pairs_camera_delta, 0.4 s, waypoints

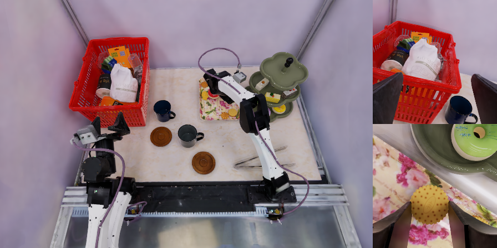R 246 -147 1113, 69 -4 73, 53 70 -47, 45. L -275 -24 723, -17 -97 19, 96 -21 -21, 86. Camera 954, -4 -49 -87

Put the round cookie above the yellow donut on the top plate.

R: position x=+19 y=-52 z=-185 rotation rx=-2.0 ry=-9.5 rz=-17.8 grip=-5 | L: position x=+0 y=+0 z=+0
